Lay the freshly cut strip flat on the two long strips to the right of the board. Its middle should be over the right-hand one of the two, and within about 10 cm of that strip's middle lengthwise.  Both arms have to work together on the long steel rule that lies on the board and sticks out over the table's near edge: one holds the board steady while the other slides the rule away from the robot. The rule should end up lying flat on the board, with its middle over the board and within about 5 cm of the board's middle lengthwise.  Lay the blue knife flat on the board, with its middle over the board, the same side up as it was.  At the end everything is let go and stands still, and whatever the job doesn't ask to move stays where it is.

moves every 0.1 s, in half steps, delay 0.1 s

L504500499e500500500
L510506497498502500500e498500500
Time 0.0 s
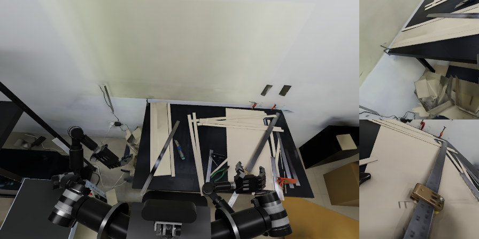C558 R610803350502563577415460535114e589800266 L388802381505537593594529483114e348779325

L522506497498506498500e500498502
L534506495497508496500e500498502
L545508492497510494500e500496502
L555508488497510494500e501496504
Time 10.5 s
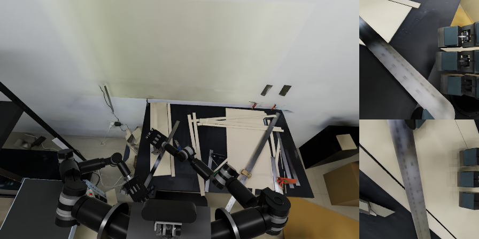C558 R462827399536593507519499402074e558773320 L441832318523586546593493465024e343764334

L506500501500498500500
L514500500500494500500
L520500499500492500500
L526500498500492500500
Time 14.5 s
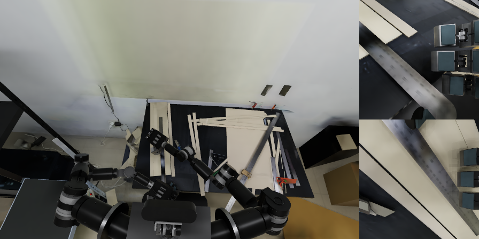C558 R462827399537593507519499402074e558773320 L478832317500586551599494510020e359776332

L504500499500498500500
L504500499
L504500499500498500500
L504500499
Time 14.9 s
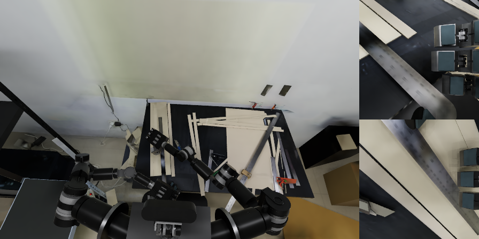C558 R462827399537593507519499402074e558773320 L479832317499586551599494511020e359776332

L506500499500498500500
hold
hold
hold
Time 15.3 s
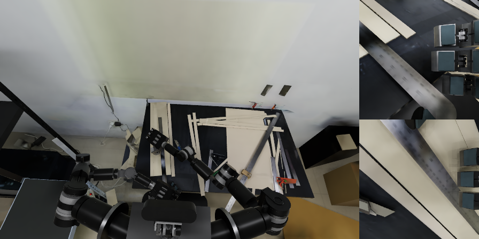C558 R462827399537593507519499402074e558773320 L480832317499586551599494512020e360776332

hold
L500496502
L499494504
L499492510
L500490512
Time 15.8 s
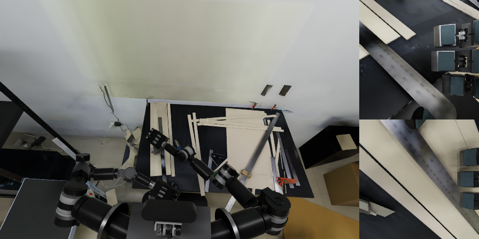C558 R462827399537593507519499402074e558773320 L480831317498586551599495512020e360776333

L499492518
L499496524
L500498526
L498500529500502500500
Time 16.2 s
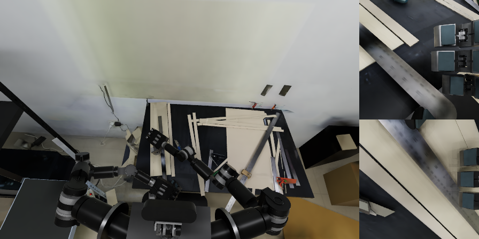C558 R462827399537593507519499402074e558773320 L480829321499586551599494512020e360775334

L498500529
L500500528
L500500526
L500498526
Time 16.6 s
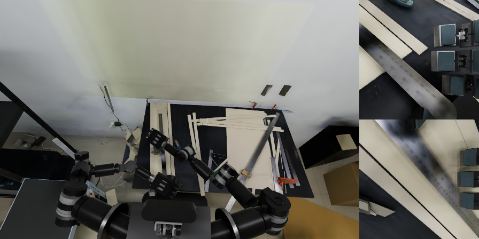C558 R462827399537593507519499402074e558773320 L480830327499586551599495511020e361774335

L498498529500502500500
L498500529
L500500516
L500500516
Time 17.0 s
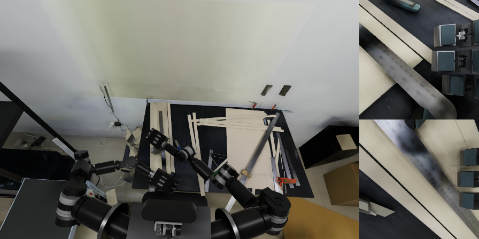C558 R462827399537593507519499402074e558773320 L479830333499586551599495511020e361773336

L499500524
L498500529
L498498527
L500498526
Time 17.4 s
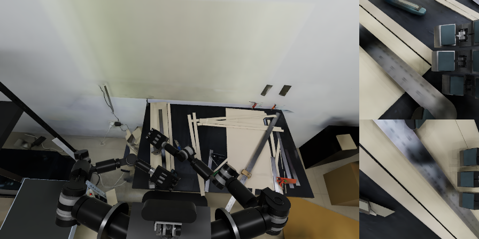C558 R462827399537593507519499402074e558773320 L479830338499586551599495511020e362773337

L500500528
L500500528500502498500
L500498526
L500498516
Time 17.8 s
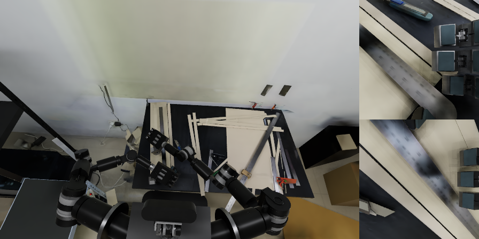C558 R462827399537593507519499402074e558773320 L478830344500586551599494510020e364772338

L498500516
L499500524
L500498516
L499498508
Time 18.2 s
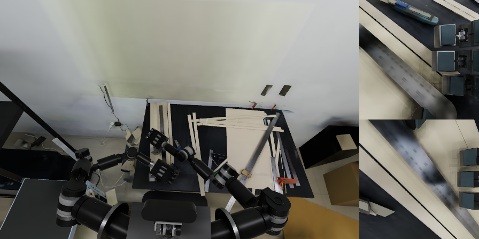C558 R462827399537593507519499402074e558773320 L478830348500586551599494510020e365772339

L499500510
L501498508500500500510
L500496502500500500510
L500496500500500500514
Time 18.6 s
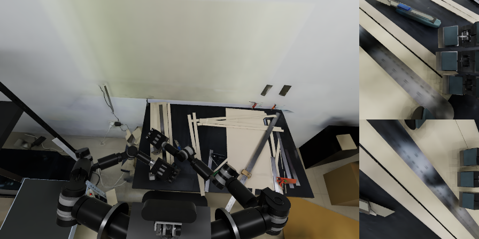C558 R462827399537593507519499402074e558773320 L478829350500586551599494510028e366772340

L500496500500500500513
R500492500 L500492500500500500508
R498486500 L500490500500500500506
R500482500 L500486500
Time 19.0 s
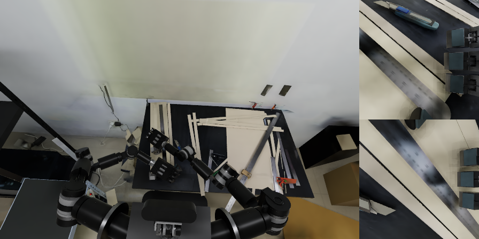C558 R462827399537593507519499402074e558773320 L479828350501586551599494509046e366771340

R500474500 L498482500
R502472500 L500480502
R502474500 L500482502
R500474500 L500482500
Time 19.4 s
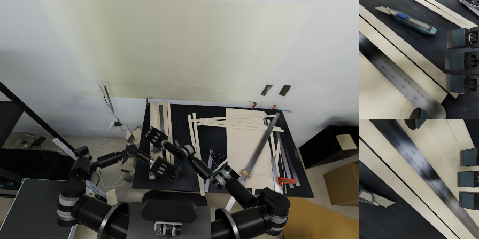C558 R462821399537593507520500402074e557773319 L479824349501586551599493509047e365770341

R500480500 L500486500
R500486500 L500490502
R500494500
hold
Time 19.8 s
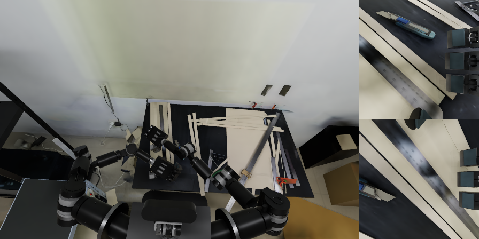C558 R462817399537593507519500402074e557773318 L479821350501586551599493509047e365769342

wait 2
R503500504e500500500
R514500512498502500500e503498504
R528502524496504501500e505498507
R544504538494504499500e507496509
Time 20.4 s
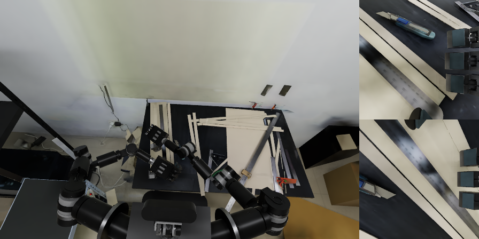C558 R464816401537593507519500402074e557773319 L479821350501586551599493509047e365768342

R553504545492506501500e512496512
R559500548491506505500e516496514
R566498553493506505500e516496516
R566498555493506507500e518494516
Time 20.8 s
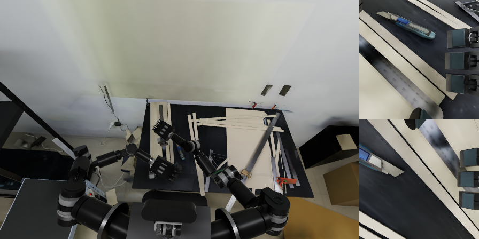C558 R476817411537593501515495401074e560772321 L479821350501586551599493509047e365768342

R569496557495506509500e519494518
R569492557495506511500e521494517
R566492555498506512500e520494515
R562490550502506512500e520496513
